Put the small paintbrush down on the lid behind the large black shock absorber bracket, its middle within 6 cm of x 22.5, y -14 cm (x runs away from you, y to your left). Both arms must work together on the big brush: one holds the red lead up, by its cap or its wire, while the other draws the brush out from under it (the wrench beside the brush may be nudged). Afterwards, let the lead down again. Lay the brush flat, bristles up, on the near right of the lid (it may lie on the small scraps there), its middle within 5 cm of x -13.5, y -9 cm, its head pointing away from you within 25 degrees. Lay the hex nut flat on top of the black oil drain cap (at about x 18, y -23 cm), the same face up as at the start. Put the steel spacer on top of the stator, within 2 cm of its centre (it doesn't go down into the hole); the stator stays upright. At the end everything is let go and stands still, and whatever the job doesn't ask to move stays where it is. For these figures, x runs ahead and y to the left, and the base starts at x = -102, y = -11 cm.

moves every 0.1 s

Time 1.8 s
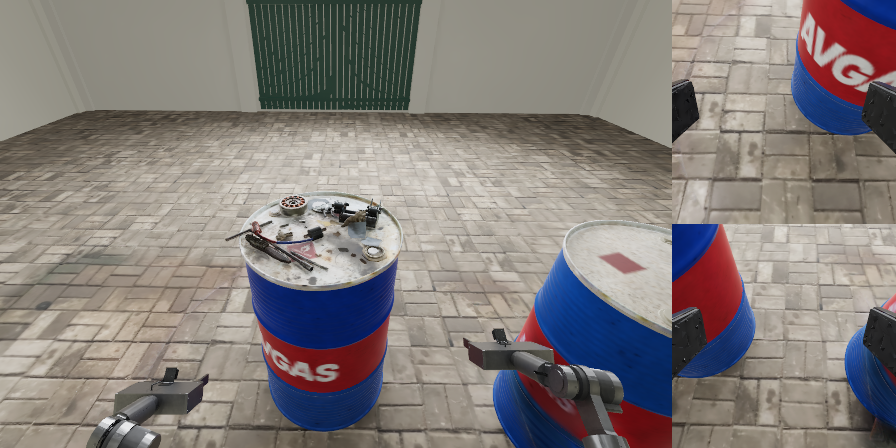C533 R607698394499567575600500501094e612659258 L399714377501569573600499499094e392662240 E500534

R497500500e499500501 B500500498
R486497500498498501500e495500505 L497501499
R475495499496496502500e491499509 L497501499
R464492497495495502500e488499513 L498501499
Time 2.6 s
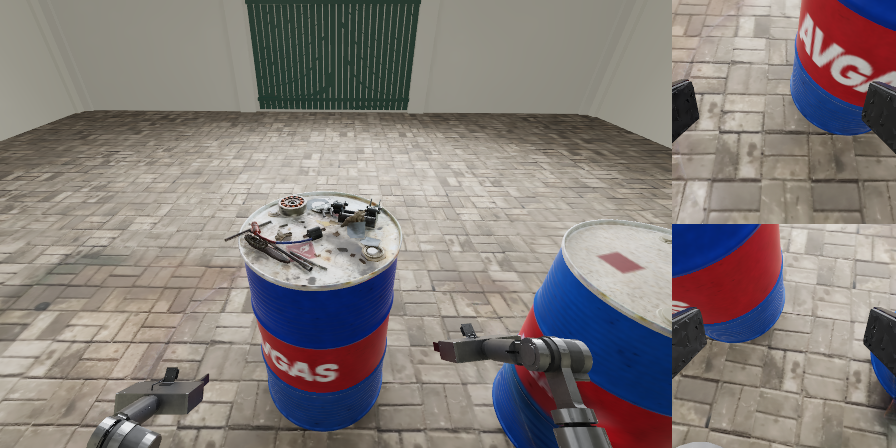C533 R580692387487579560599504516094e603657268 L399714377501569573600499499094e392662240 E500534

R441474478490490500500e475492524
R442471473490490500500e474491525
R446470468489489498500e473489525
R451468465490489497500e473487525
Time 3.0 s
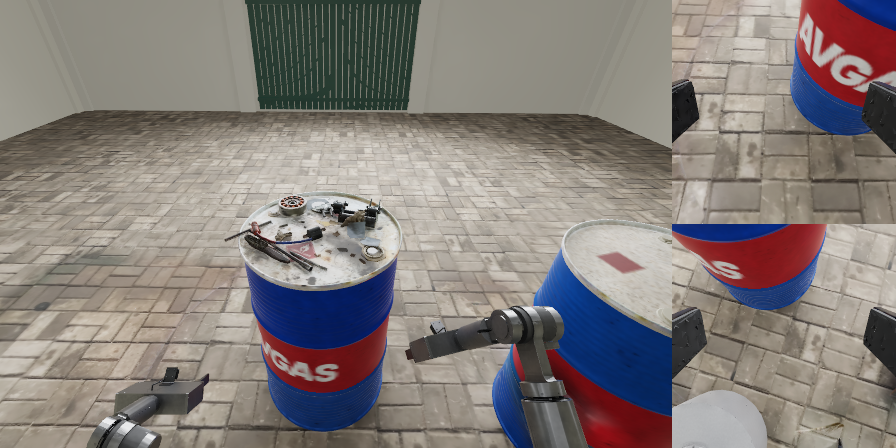C533 R557681374481588543595505530094e592653278 L399714377501569573600499499094e392662240 E500534

R456466463491490497500e473486523
R462466460490490496500e474485523
R469468459491491495500e475484521
R476469460492492495500e477485518
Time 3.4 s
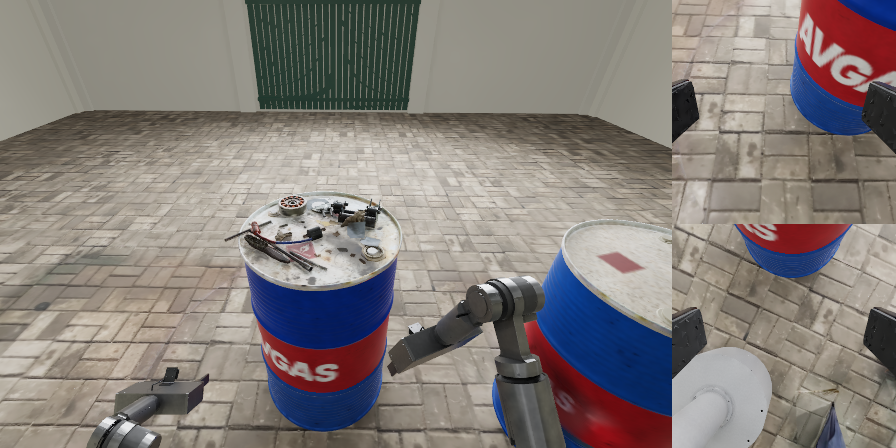C533 R543667357483595527591504542094e582647287 L399714377501569573600499499094e392662240 E500534

R481470462493493495500e479485517
R485473464494493495500e480486514
R488477470495494495500e483488512
R492481475497496496500e486490510
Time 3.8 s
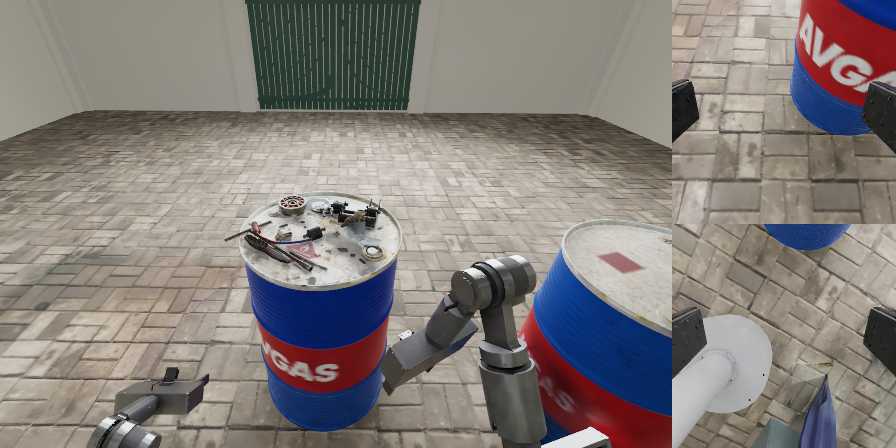C533 R538657343488598517587501550094e575642292 L399714377501569573600499499094e392662240 E500534

R495486482498497497500e490493506
R496491490e493495504
R497495497e497498502
R498498500
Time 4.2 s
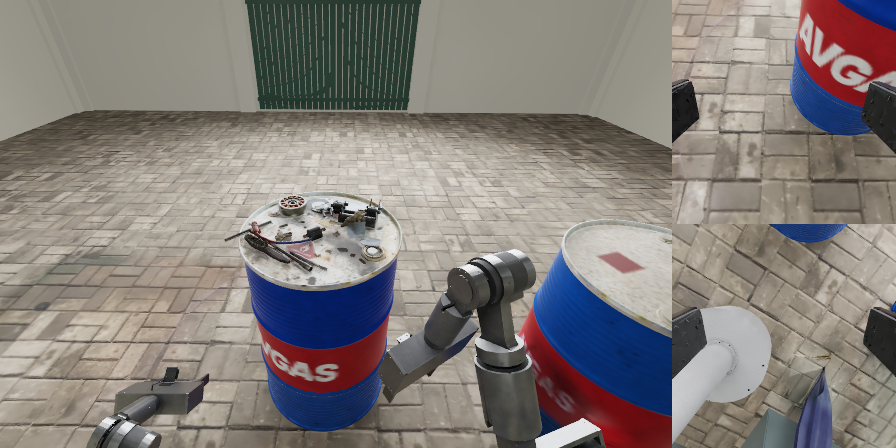C533 R538655339490598515586500551094e573640294 L399714377501569573600499499094e392662240 E500534

R498499500
R498499500
R498498500
R499498500
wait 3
L509499504500500498500e502500505
L533493516499501493500e505500520
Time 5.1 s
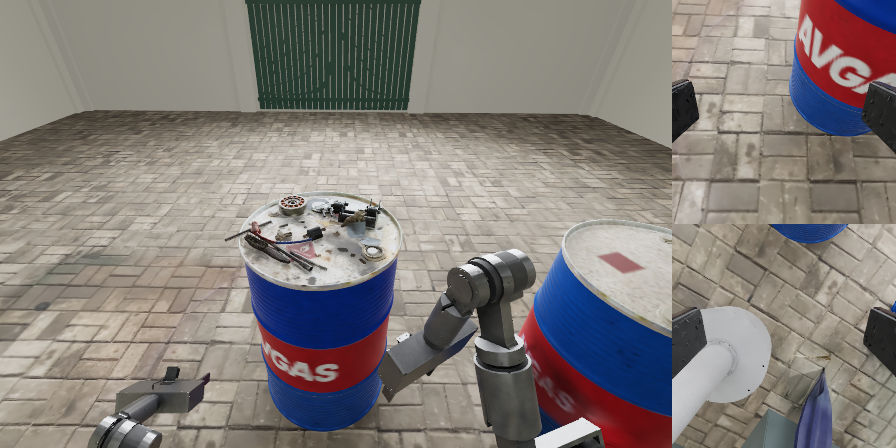C533 R537654339490598516586500551094e572640294 L402713378503569572600497499094e393662243 E500534

L564484529497503487500e510498540
L593470539495504482500e516493559
L614456541493506481500e520486572
L626442535491510482500e524477581
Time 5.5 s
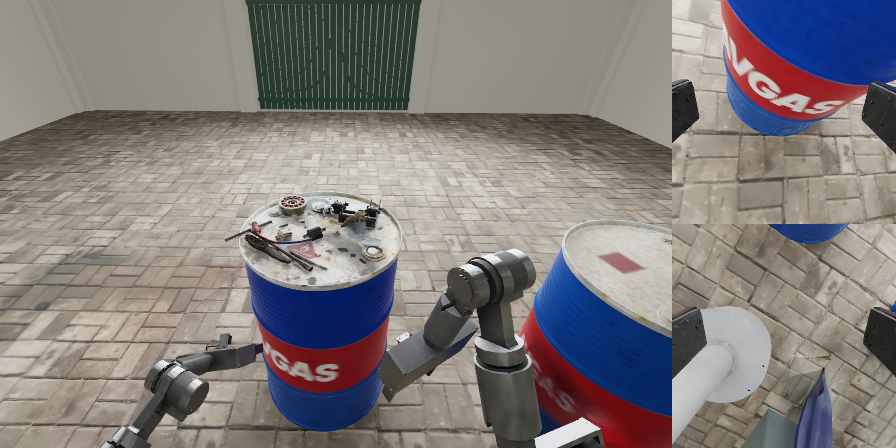C533 R537654339490598516586500551094e572640294 L444699393526572564595471494094e400657267 E500534

L625434522490512486500e525467584
L619428509489512491500e527456583
L606426496489512497500e529446581
L584431487491511504500e527440572
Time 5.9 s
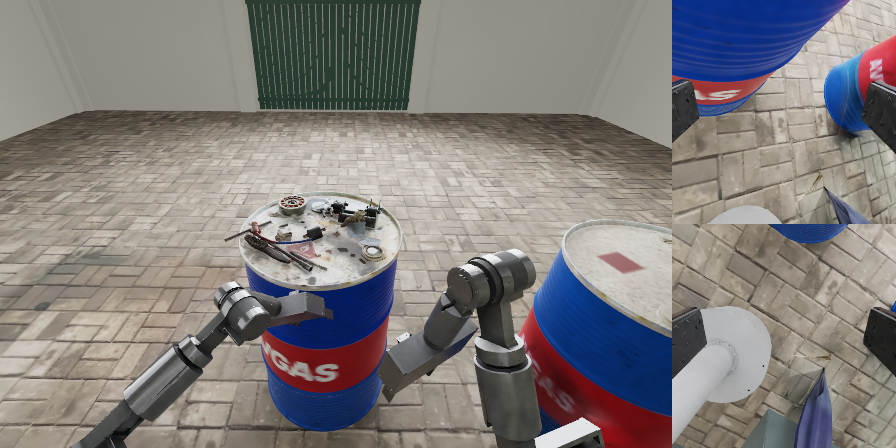C533 R537654339490598516586500551094e572640294 L488674395544576548590458485094e410641298 E500534

L562441480492509508500e526438560
L543449480494506510500e523439549
L526460484497503511500e519447536
L514472488499502510500e515459524
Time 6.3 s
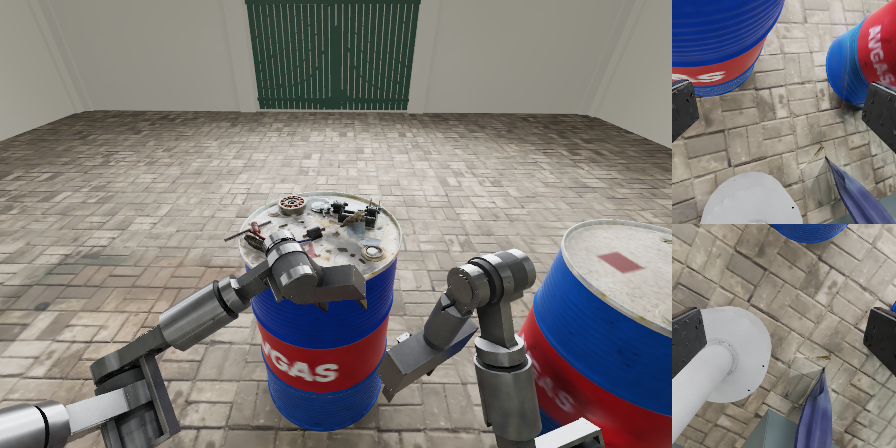C533 R537654339490598516586500551094e572640294 L508653387536586536593469481094e419616320 E500534

L505482494500501506500e508476513
L502493498e503491505
hold
hold
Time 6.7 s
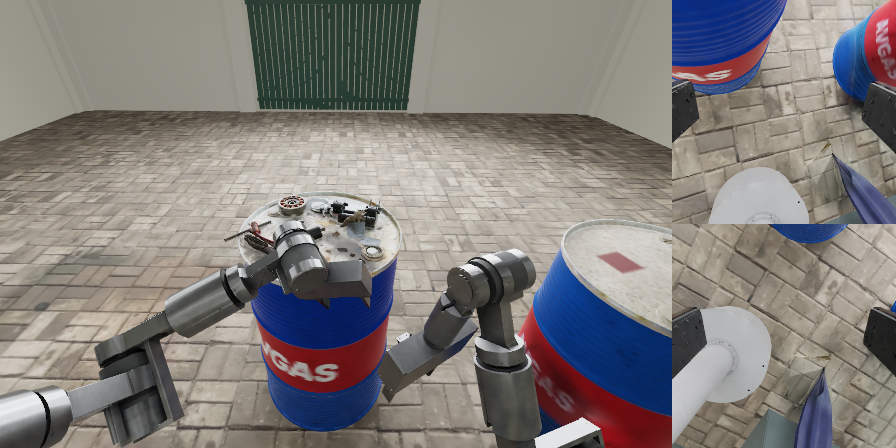C533 R537654339490598516586500551094e572640294 L509649385532588535595474480094e421610323 E500534

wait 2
B505500503
B510499506
B515499508
B518499508
B519499509
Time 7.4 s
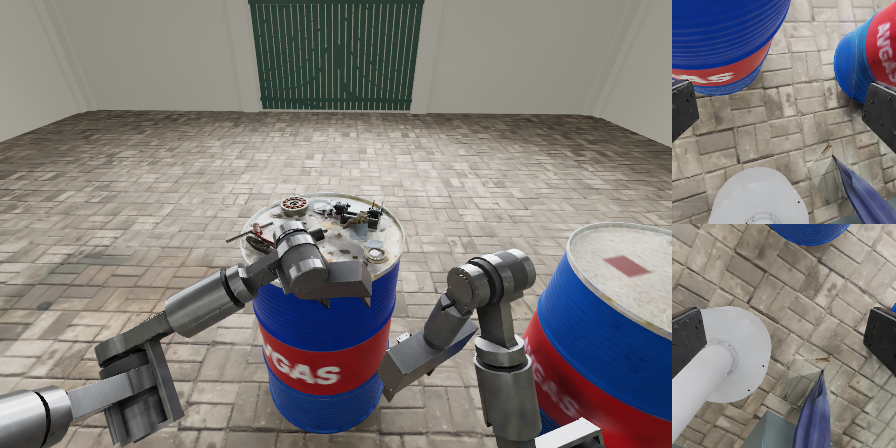C534 R537654341490598516586500552094e572639296 L509648387531588535595474480094e421609325 E500534

B520499510
B520498510
B520498510
B520498510
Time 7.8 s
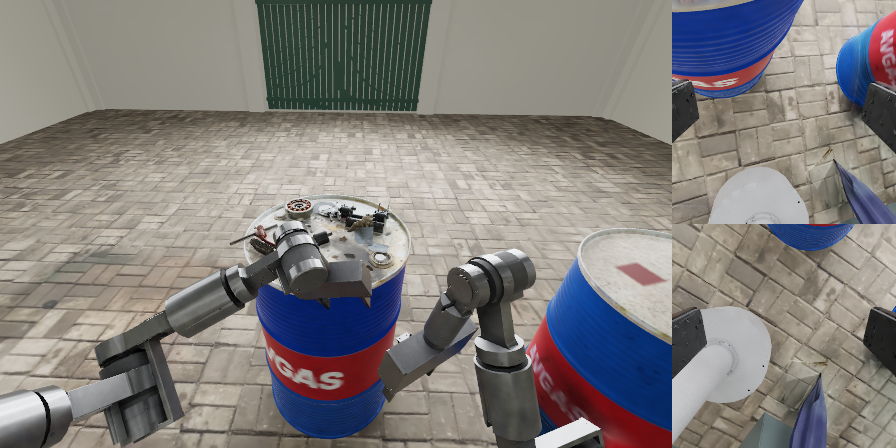C534 R536659337490598516586500551094e570644292 L508653384532588535594474479094e420614322 E500534

B519499510
B519499509
B519499510
B519499510
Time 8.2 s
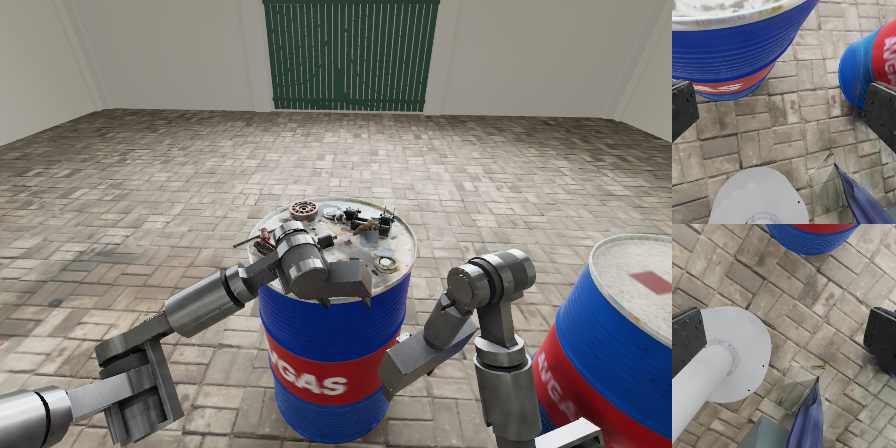C533 R533653337490598516585500553094e569638292 L505647383531588535595474481094e417608319 E500534

B520499510
B520499510
B520499510
B520499509
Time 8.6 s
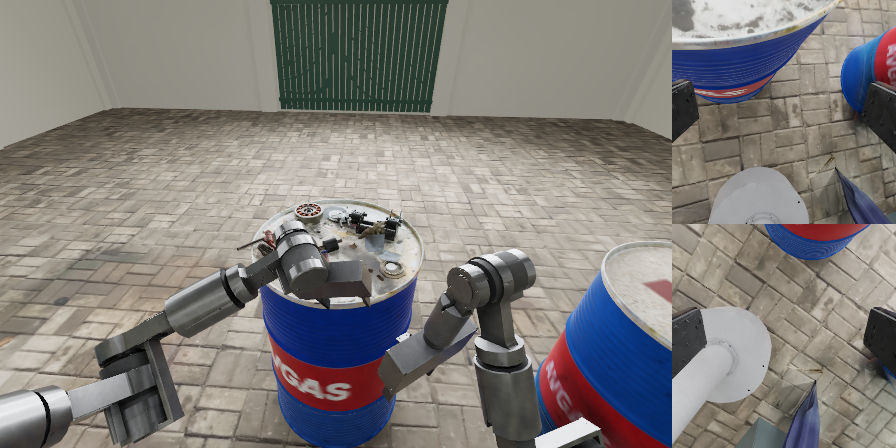C533 R533656338490598516586500551094e568642293 L505650385532588535594474480094e417612323 E500534

B519499509
B519499510
B519499510
B519499510
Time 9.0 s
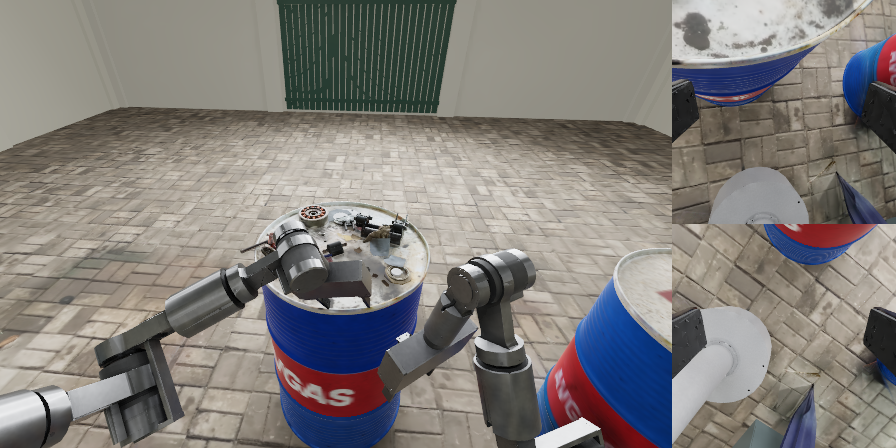C534 R535658338490598516586500551094e570643293 L507652384532588535595474480094e419613322 E500534

B520499510
B520499510
B520500510
B520500509
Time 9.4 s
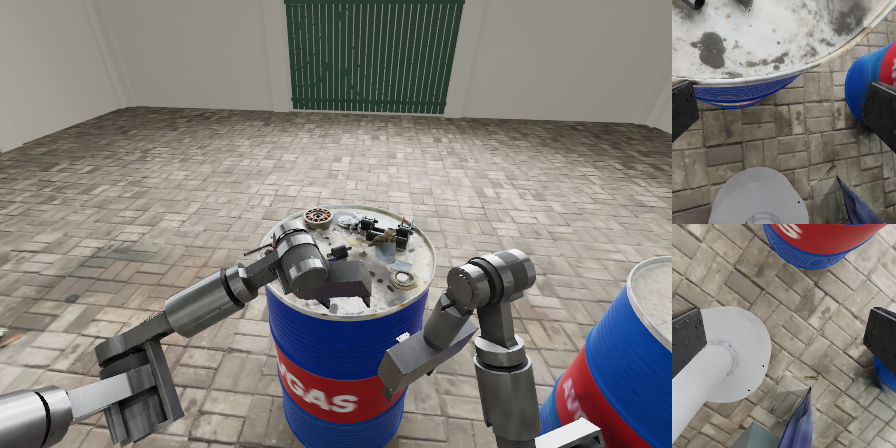C533 R537654340490598516585500552094e572640295 L508648386531588535595474481094e421609323 E500534

B519500509
B519500510
B519500510
B520500510
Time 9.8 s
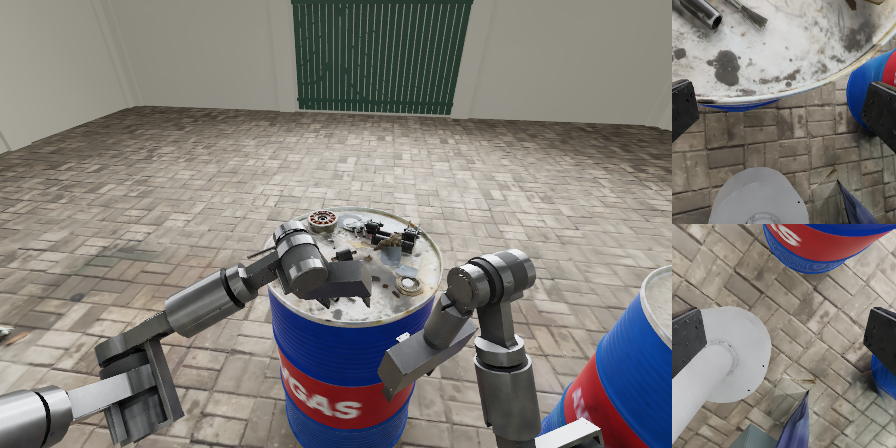C534 R538656339490598516586500552094e573642294 L509651385531588535595474480094e422612323 E500534

B520500510
B520500509
B520500510
B520500510
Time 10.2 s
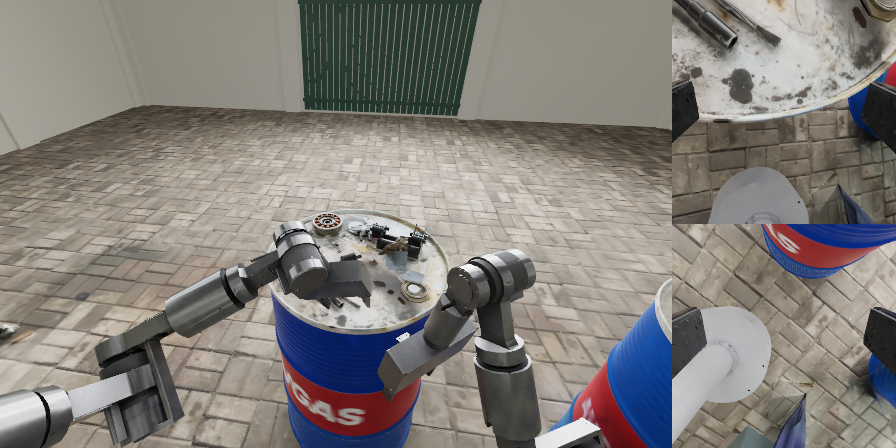C534 R534654339490598516585500552094e569640294 L505648385531588535595474481094e418610323 E500534

B519500510
B519500510
B519500510
B520500510
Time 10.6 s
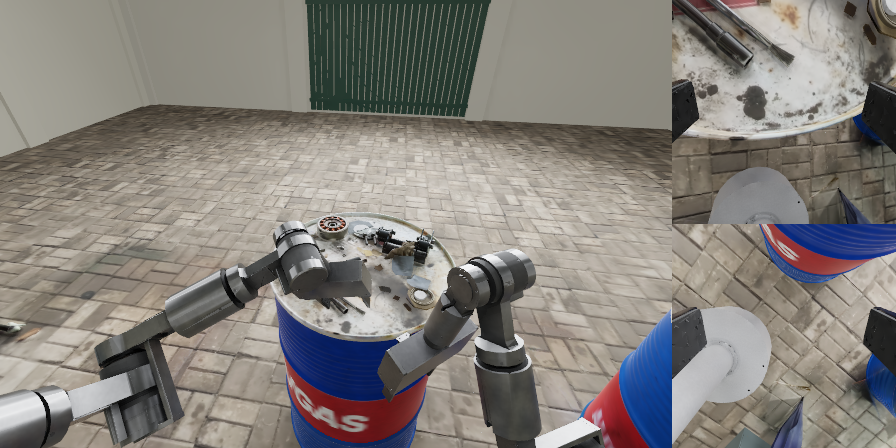C533 R536653339490598516586500551094e571639294 L508648386532588535594474480094e420609324 E500534

B520500510
B520500510
B520500510
B520500509
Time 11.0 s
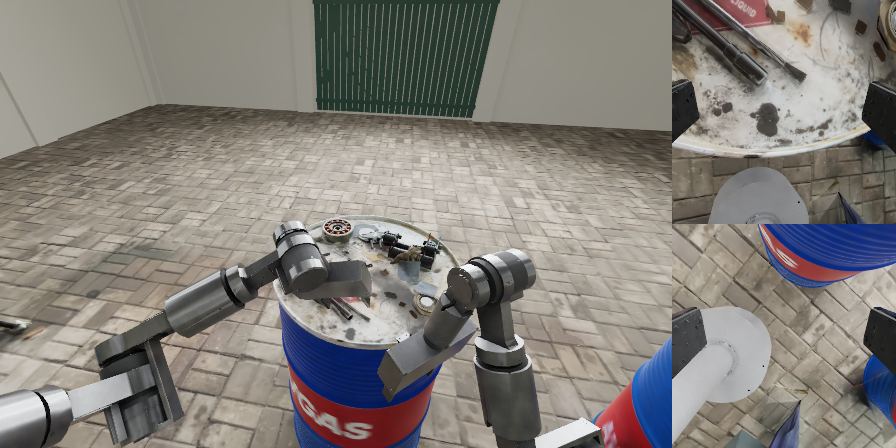C533 R536655340490598516586500551094e570640295 L508649387532588535594474480094e420610325 E500534

B519500509
B519500510
B519500510
B520499510
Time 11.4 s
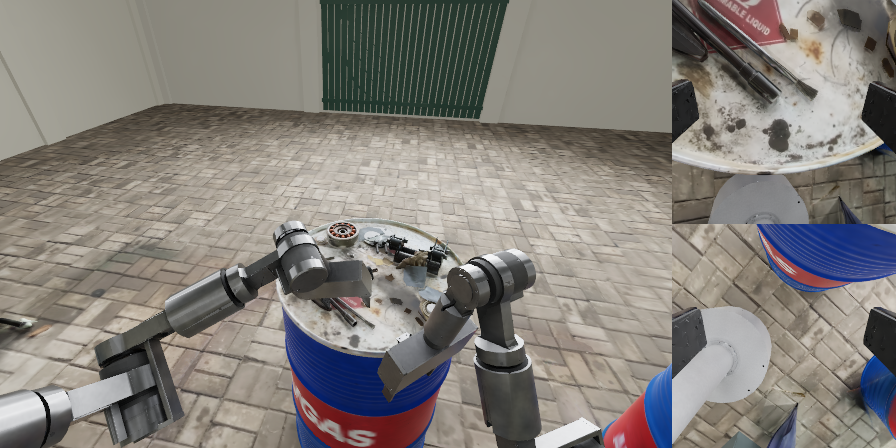C533 R537655342490598516586500551094e572641296 L510650388532588535594474479094e421611327 E500534

B520499510
B520499509
B520500509
B520500510
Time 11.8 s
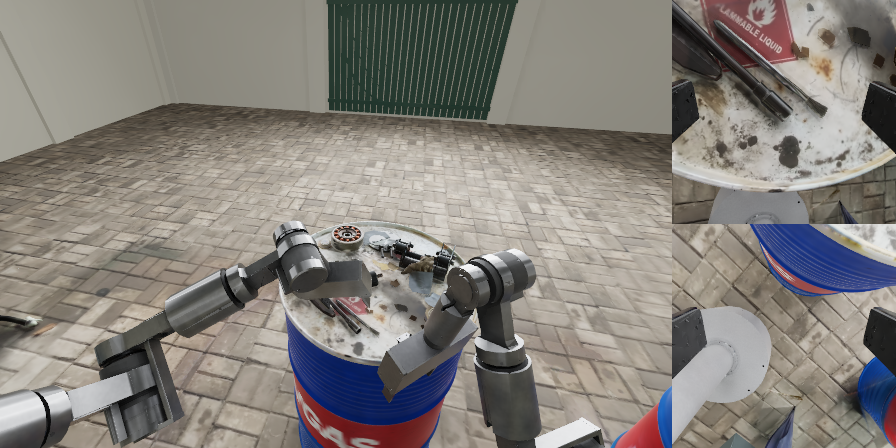C534 R537653335490598516585500552094e572639290 L508648381531588535595474481094e421609318 E500534

B519500510
B519500510
B519500510
B520500510
